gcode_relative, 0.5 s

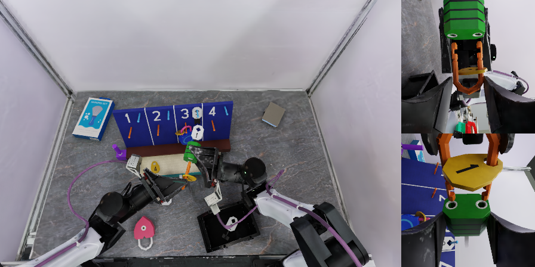R 325 -10 231, 16 98 9, -12 -7 99, 58. L 239 21 226, 60 -80 4, -13 -5 99, 46. Camera 56 -23 877, 47 -2 -88, -2 -100 1

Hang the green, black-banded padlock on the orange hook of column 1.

T1 G91 G1 X0.0 Y0.0 Z0.0 A0.0 B0.0 C0.0 S16.5
T2 G91 G1 X8.6 Y0.1 Z-0.3 A0.0 B0.0 C0.0 S0.0
